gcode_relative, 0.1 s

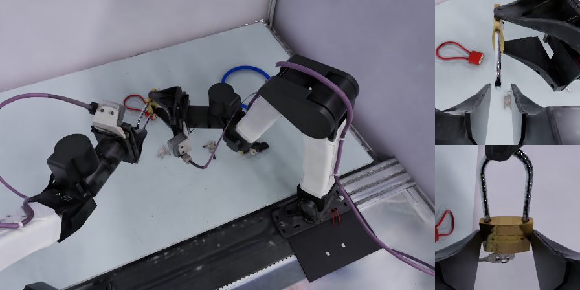R 364 -23 159, 41 91 -1, 2 0 100, 57. L 300 38 164, 75 -63 -19, -64 -77 1, 21. Camera -111 -10 700, 48 -18 -86, -37 -93 -1

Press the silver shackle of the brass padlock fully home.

T1 G91 G1 X0.0 Y0.0 Z0.0 A0.0 B0.0 C0.0 S15.9
T2 G91 G1 X-1.7 Y2.0 Z0.7 A0.3 B0.3 C-0.1 S21.6
